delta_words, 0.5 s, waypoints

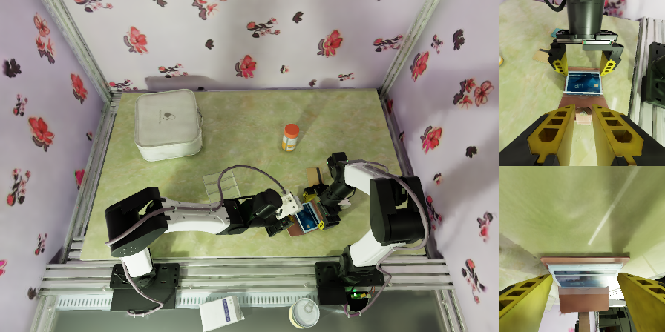R 219 949 369, -37 92 -15, 37 0 -93, 86. L 122 879 332, 70 66 28, 37 0 -93, 20. Camera 972, 0 87 50, 100 0 0

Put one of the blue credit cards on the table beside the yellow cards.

R down 3 near 3 tipaway 0 open 1 L left 31 down 27 near 12 tipaway 0 close 1
